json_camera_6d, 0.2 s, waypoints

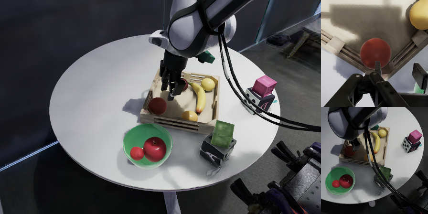R 24 -49 735, -16 73 67, 39 67 -64, 54. Camera 613, 1 -71 -71
{"arm": {"position": [0.024, -0.049, 0.735], "rotation": [0.908, -0.155, 0.390, 0.388, 0.667, -0.636], "gripper": 0.054}}

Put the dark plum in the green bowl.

{"arm": {"position": [0.053, -0.099, 0.796], "rotation": [0.867, -0.281, 0.412, 0.491, 0.630, -0.602], "gripper": 0.054}}
